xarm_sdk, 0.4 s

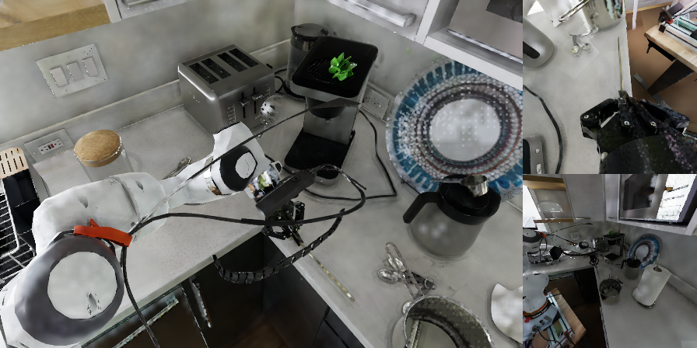R 543 15 39, -21 -61 -76, -83 52 -20, 6. Camera 92 -54 802, 62 23 -75, 35 -94 0
arm.set_servo_cartesian([543.3, 14.9, 38.8, -165.5, -37.9, -131.4])
arm.set_gripper_position(61)

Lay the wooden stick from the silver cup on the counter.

arm.set_servo_cartesian([552.4, 13.4, 21.8, -164.7, -37.0, -131.6])
arm.set_gripper_position(23)
